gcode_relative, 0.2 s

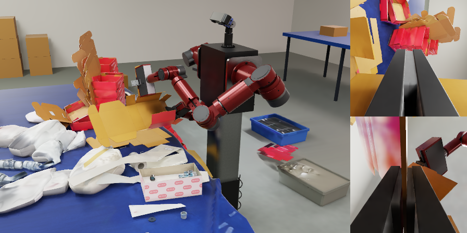R 287 -141 218, 75 51 41, -64 43 64, 2. L 473 -87 394, 24 -89 -38, 5 -38 93, 0. Camera 903 1675 877, -32 -88 -34, -94 34 0

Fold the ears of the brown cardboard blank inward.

T1 G91 G1 X0.0 Y0.0 Z0.0 A0.0 B0.0 C0.0 S0.0
T2 G91 G1 X14.8 Y-17.0 Z-13.7
